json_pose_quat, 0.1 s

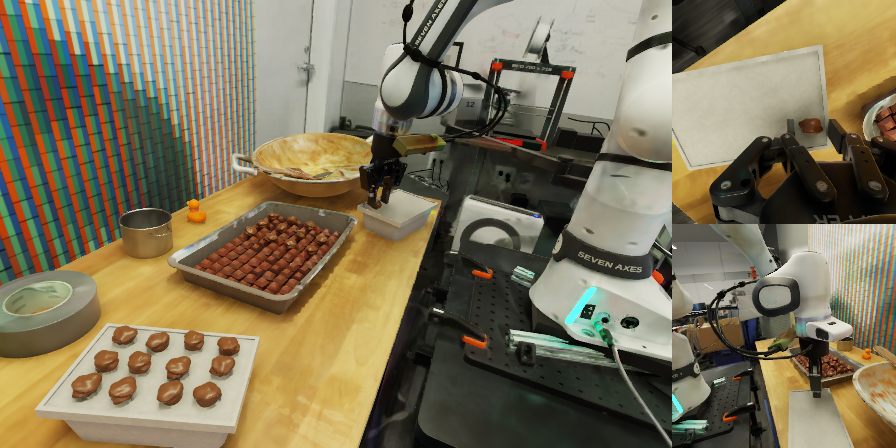R 423 -152 85, 1 0 -100, 43 90 0, 39. Camera 194 665 417, 34 -83 -44, -90 -42 11
{"arm": {"position": [0.423, -0.152, 0.085], "rotation": [0.004, 0.221, 0.975, 0.001], "gripper": 0.039}}

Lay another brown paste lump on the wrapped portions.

{"arm": {"position": [0.426, -0.151, 0.077], "rotation": [0.001, 0.221, 0.975, 0.001], "gripper": 0.036}}
